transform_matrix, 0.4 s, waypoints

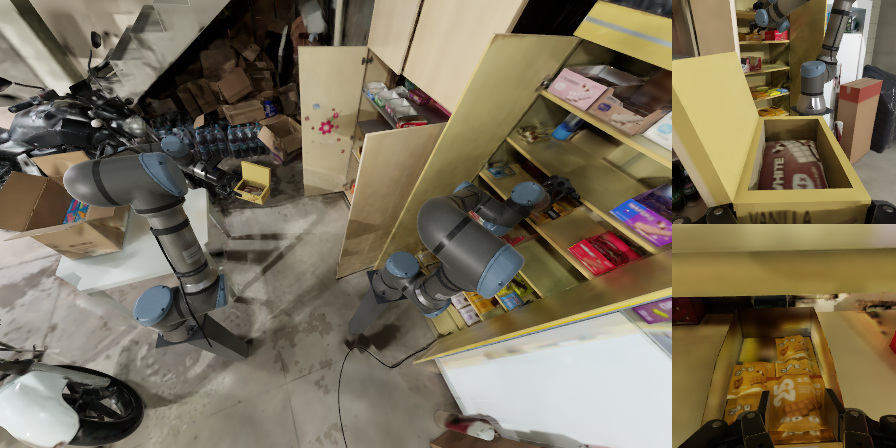R 64 -1006 594, 12 -87 -48, -99 -13 0, 49. L 466 159 425, -45 -85 -27, -88 47 -2, 79. Camera -324 -13 1188, 57 -20 -80, -21 -97 10
right matrix: 0.062 -0.991 0.119 0.064 -0.480 -0.134 -0.867 -1.006 0.875 -0.003 -0.484 0.594; gripper: 0.049
left matrix: -0.140 -0.881 -0.452 0.466 -0.229 0.472 -0.851 0.159 0.963 -0.016 -0.268 0.425; gripper: 0.079

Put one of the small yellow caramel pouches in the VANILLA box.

right matrix: 0.064 -0.991 0.121 0.063 -0.479 -0.137 -0.867 -1.007 0.876 -0.003 -0.483 0.594; gripper: 0.017
left matrix: -0.144 -0.882 -0.449 0.466 -0.223 0.470 -0.854 0.159 0.964 -0.023 -0.264 0.425; gripper: 0.061
